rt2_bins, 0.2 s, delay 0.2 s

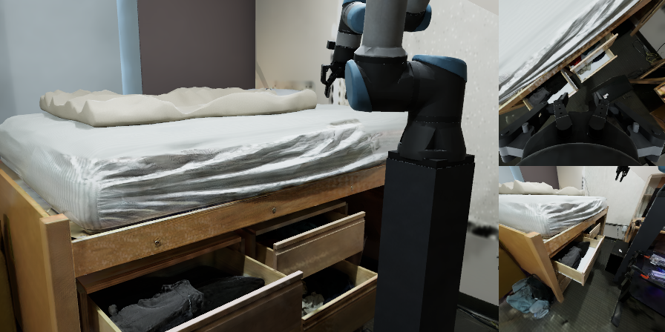R 417 -68 136, 24 -2 -97, -42 -90 -9, 56. Camera -623 848 203, 85 -48 -22, -49 -87 0

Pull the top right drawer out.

0 145 114 93 124 115 142 147
